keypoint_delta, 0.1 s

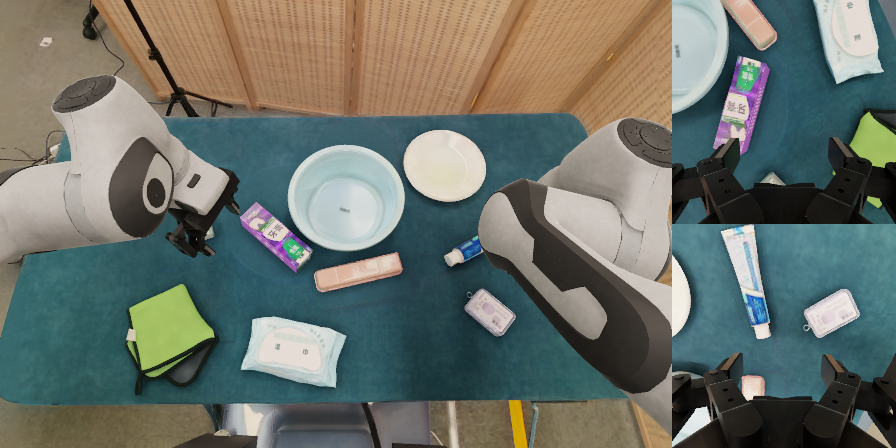R 291 650 216, -6 100 0, 25 1 -97, 70. L -208 643 246, 18 98 -10, -42 -2 -91, 78. Camera 856, 0 93 37, 100 0 0

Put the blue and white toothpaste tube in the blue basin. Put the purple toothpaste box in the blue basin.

R512527523492500500502498493 L509524527498498491510500495
